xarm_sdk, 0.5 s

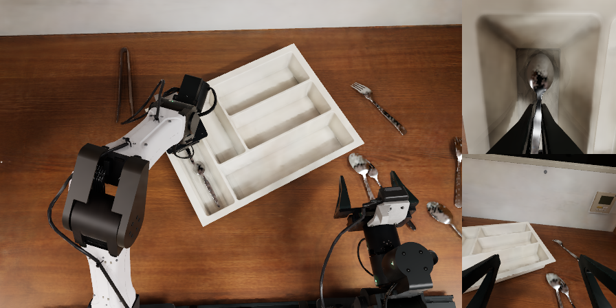R 243 -238 196, 100 4 -8, 4 -99 10, 94. L 419 140 24, 26 12 -96, 44 -90 1, 10. Camera 27 35 894, 37 -2 -93, -3 -100 0
right.set_servo_cartesian([242.9, -237.9, 195.7, 127.3, -82.5, 55.0])
right.set_gripper_position(850)
left.set_servo_cartesian([419.3, 139.7, 23.6, 179.4, -16.6, 26.0])
left.set_gripper_position(91)

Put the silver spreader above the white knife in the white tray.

right.set_servo_cartesian([242.9, -237.9, 195.8, 126.9, -82.5, 55.4])
left.set_servo_cartesian([420.2, 139.6, 24.3, 179.3, -16.7, 26.1])
left.set_gripper_position(187)
